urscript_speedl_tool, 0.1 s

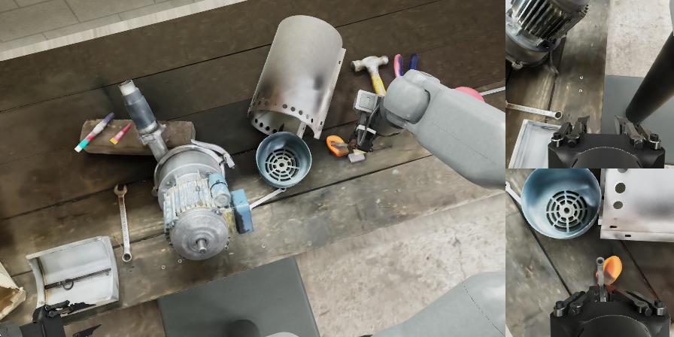R 241 975 323, -15 99 3, 25 0 97, 10. L -320 877 -72, 46 87 18, 37 0 -93, 40. Camera 1073, 0 97 26, 100 0 0

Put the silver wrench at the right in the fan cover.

speedl(in_tool([0.105, -0.103, -0.032, 0.07, -0.07, -0.26]), a=5) # right
rq_move(255) # right
speedl(in_tool([0.000, 0.000, 0.000, 0.00, 0.00, 0.00]), a=5) # left
rq_move(140) # left
